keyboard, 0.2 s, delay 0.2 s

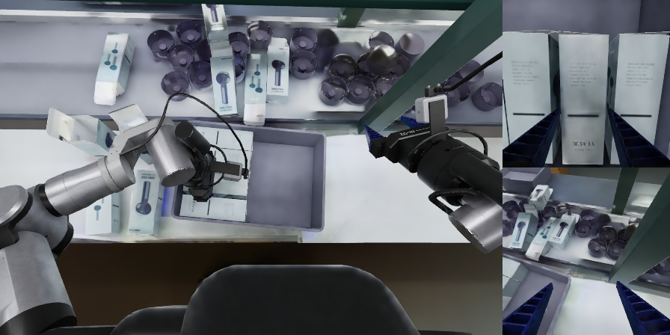R 309 576 250, -21 62 76, 97 1 26, 86. L -82 799 163, 26 96 -3, -9 -1 -100, 65. Camera 884, 3 97 25, 100 -3 0

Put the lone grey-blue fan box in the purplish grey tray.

L> r24 w2 q3 z36
